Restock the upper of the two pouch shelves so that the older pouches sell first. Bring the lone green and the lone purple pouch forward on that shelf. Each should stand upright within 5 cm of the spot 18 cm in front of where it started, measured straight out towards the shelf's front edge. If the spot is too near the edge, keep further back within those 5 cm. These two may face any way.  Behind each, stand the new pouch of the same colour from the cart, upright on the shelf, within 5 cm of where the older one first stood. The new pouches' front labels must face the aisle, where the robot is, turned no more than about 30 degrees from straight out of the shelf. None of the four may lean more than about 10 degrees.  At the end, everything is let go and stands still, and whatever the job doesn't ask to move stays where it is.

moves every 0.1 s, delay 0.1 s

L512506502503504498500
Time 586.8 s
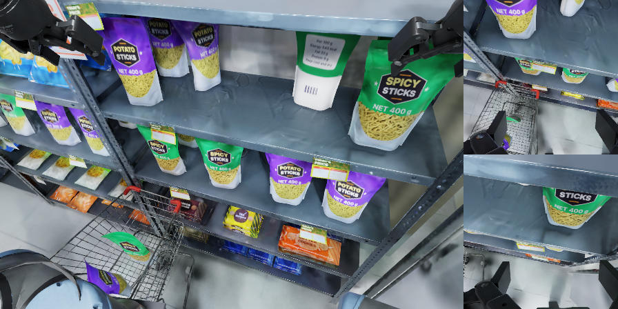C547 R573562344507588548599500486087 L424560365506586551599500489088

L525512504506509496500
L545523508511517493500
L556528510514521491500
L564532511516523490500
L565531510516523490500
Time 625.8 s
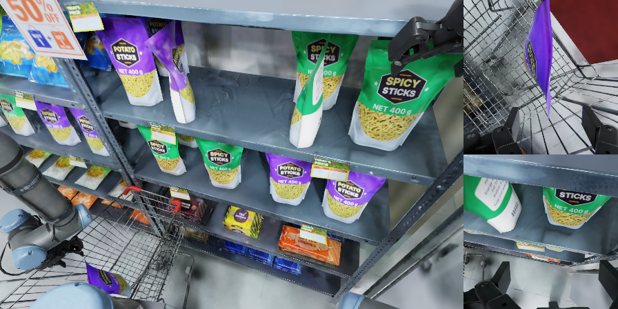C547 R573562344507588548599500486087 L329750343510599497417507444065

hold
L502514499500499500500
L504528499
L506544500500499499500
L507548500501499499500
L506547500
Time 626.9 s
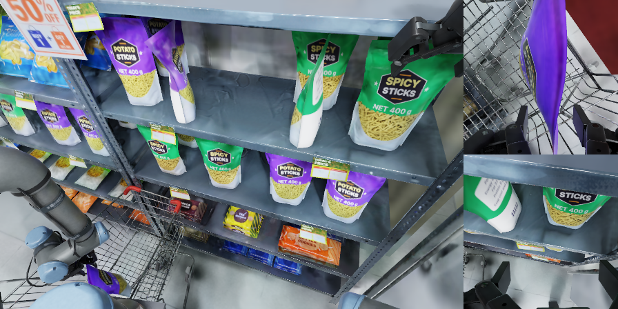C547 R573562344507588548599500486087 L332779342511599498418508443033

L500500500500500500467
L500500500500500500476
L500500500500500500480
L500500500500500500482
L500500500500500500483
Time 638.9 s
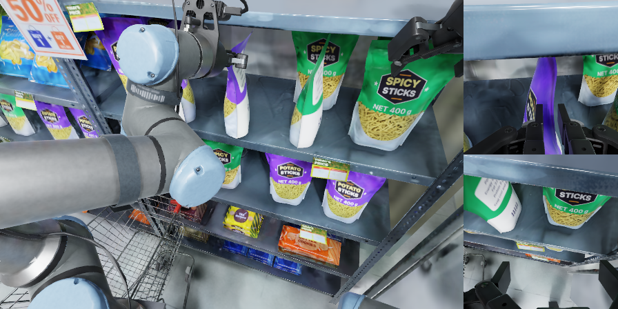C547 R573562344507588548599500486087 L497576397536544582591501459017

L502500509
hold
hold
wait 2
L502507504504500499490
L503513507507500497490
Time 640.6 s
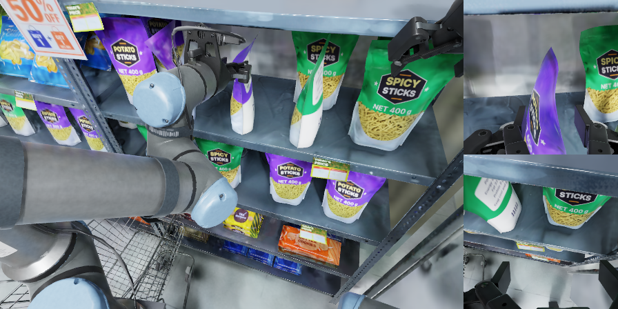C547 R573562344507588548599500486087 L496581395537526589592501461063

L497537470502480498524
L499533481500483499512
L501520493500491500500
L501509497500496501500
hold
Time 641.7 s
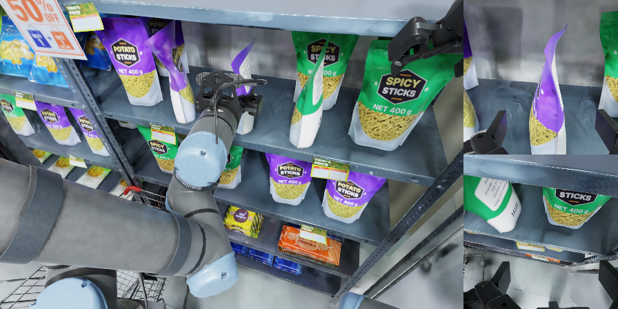C547 R573562344507588548599500486087 L496594390518521596598500482087

L508512532506503499500
L507511533504502499500
L507509533503501499500
L506507529501500500460
L505506526501500500460
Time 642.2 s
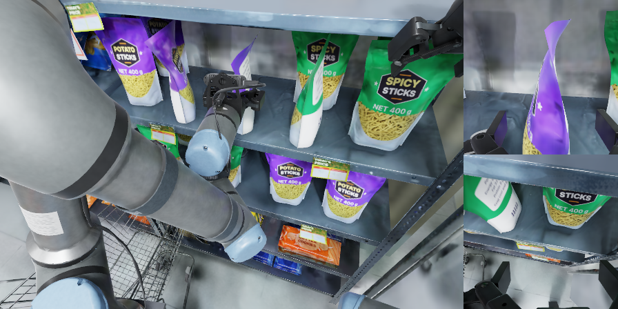C547 R573562344507588548599500486087 L500599405521515597598500479086

L503504515500500500460
L501502507500500500460
L500500500500500500460
L500499500500500500460
L500499500500500500461
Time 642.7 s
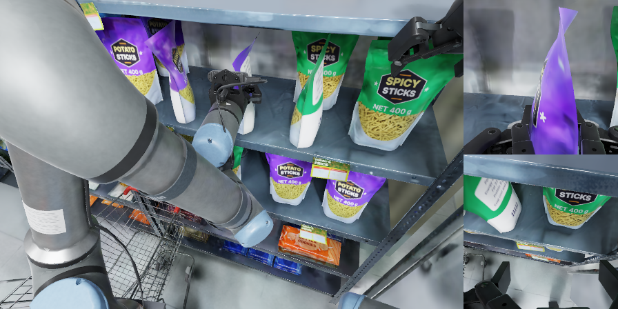C547 R573562344507588548599500486087 L501600408521514597598500479038

L500499500500500500463
L500499500500500500463
L500499500500500500464
L498489506504499499490
L496478511508497498490
L479479528508486499490
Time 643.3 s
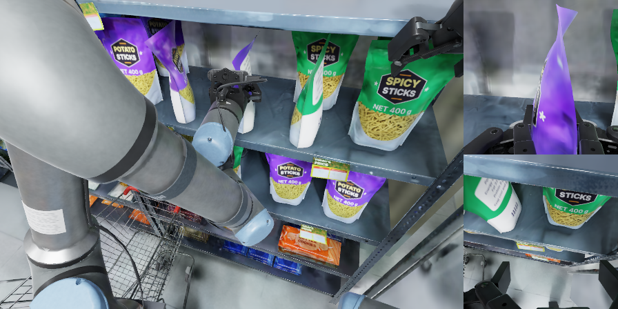C547 R573562344507588548599500486087 L500596410520510598598500480036

L465489540503477500490
L454497550500471500490
L455499550500472500490
L462501543500477500490
L470502535500482500490
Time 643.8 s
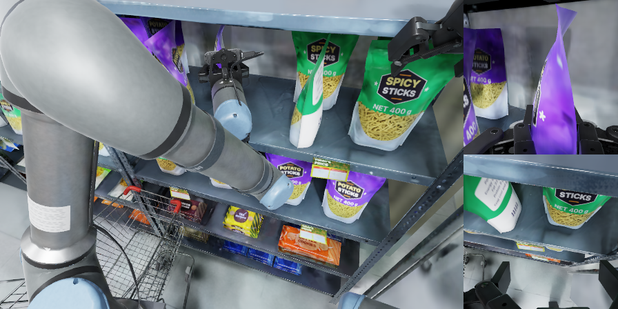C547 R573562344507588548599500486087 L481593431479507597598500521036

L474502536500486500490
L473503543500487500490
L474504548500490500490
L478504548500493500490
L483506542499497501490
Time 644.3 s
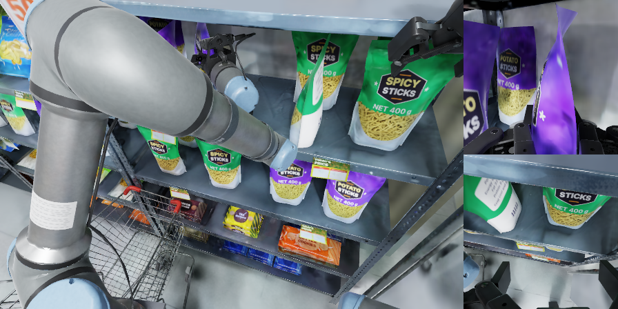C547 R573562344507588548599500486087 L471594449464507593593499536036

L486507536499498501490
L492513520498499500490
L497516510
L500513501
L500507501
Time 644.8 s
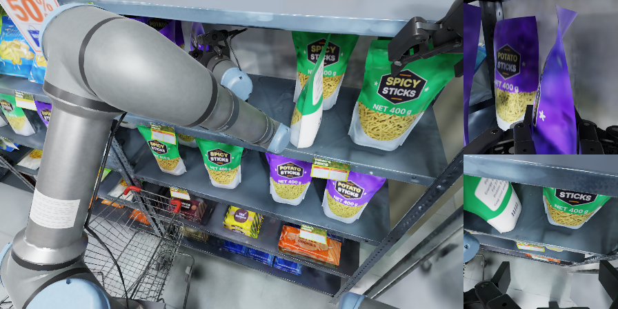C547 R573562344507588548599500486087 L468598458462508592592500538036

L499502500499500500534
L499501500499500500534
L503510498496500499534
L506518496493500497526
L510530493488500495514
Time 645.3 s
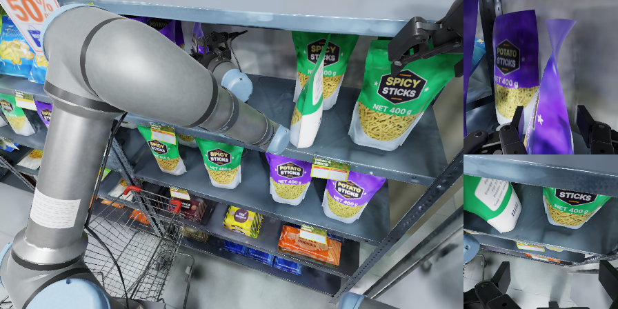C547 R573562344507588548599500486087 L469602458462513592592500538068

L512534491486500494500
L511531491488500495500
L509526493490500496500
L504514496495500498500
L502506498
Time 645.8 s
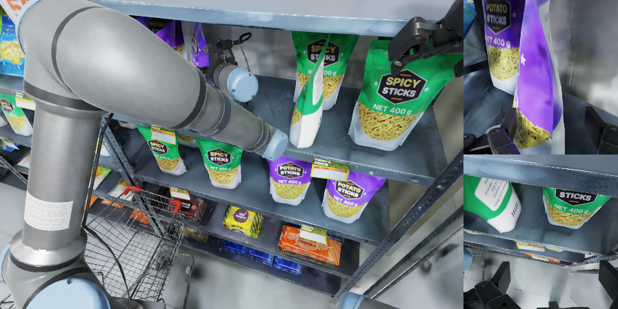C547 R573562344507588548599500486087 L473614455463531588592500538070

hold
hold
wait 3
L509502502499502500500
L519503503499504500500
L529503507499511500500
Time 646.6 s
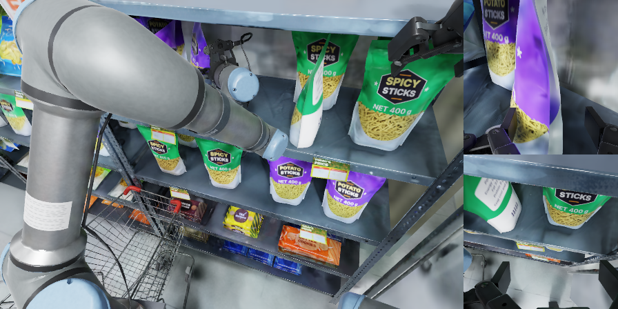C547 R573562344507588548599500486087 L477614455467531589594500535070

L532502509500517500500
L532501512500520500500
L531500513500519500500
L528500517500520500500
L526500519500521500500
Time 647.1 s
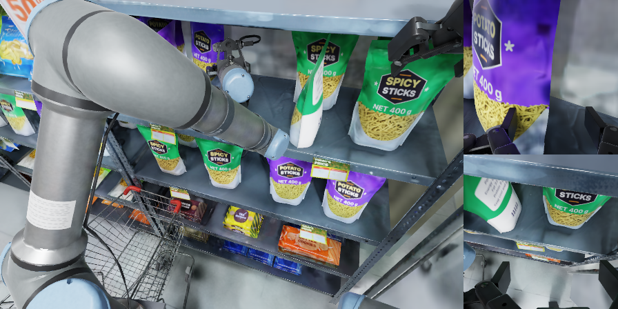C547 R573562344507588548599500486087 L490614460491532595600500509070

L518501520500520500500
L513501518500517500500
L505500511500510500500
L502500505500504500500
hold
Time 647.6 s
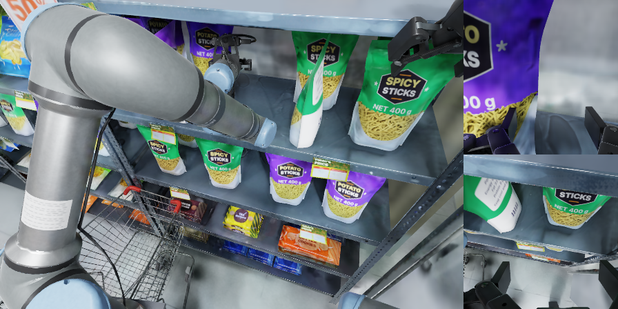C547 R573562344507588548599500486087 L495615466513532594599500487070

hold
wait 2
L498496488
L495492475
L493484453
L492480442
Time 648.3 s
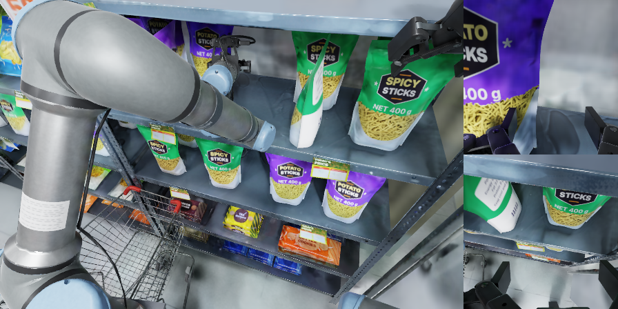C547 R573562344507588548599500486087 L494613458512532594599501487070

L493479432501500500518
L495481431502500499518
L497483429503500499517
L498484429
L498485429502500500500
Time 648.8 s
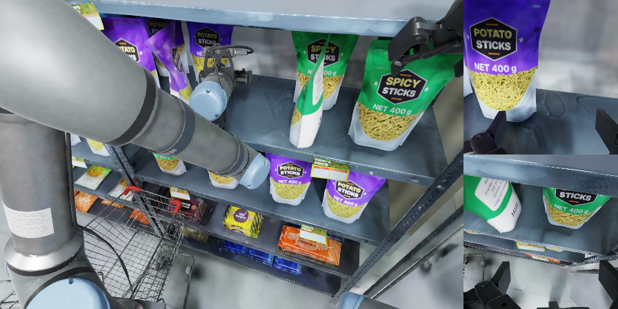C547 R573562344507588548599500486087 L491604424512529595599500487088

L499484429502500500500
L499485429503500499500
L498485429
L498486431503500499500
L498485432
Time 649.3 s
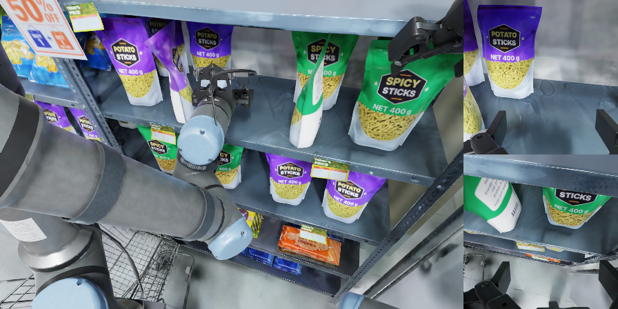C547 R573562344507588548599500486087 L491597392512525596599500487088

L499489446
L499491459501500500500
L500496481
L500498492
hold
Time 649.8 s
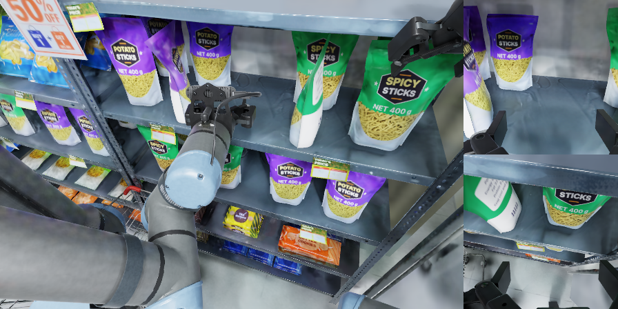C547 R573562344507588548599500486087 L490594378512524596599501487088

hold
hold
hold
hold
hold
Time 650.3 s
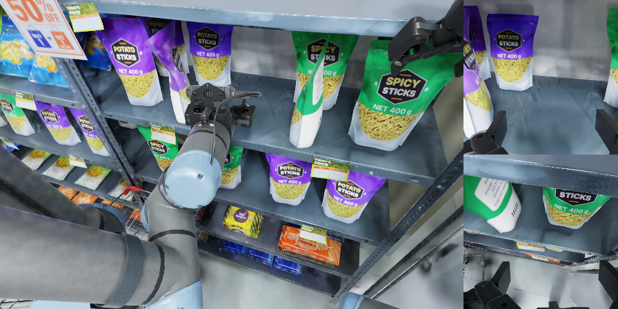C547 R573562344507588548599500486087 L490594378512524596599501487088

hold
hold
hold
hold
hold
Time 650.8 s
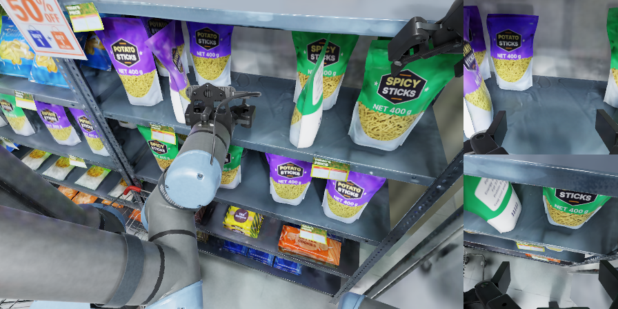C547 R573562344507588548599500486087 L490594378512524596599501487088

hold
hold
hold
hold
hold
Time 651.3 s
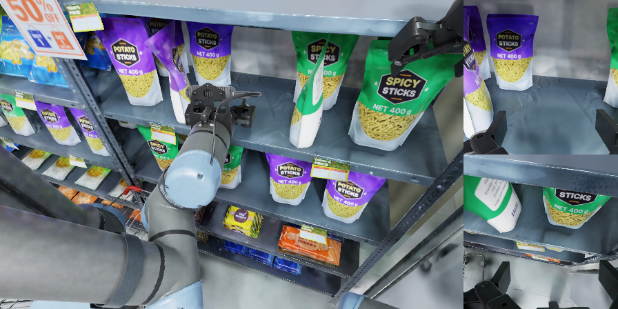C547 R573562344507588548599500486087 L490594378512524596599500487088

done
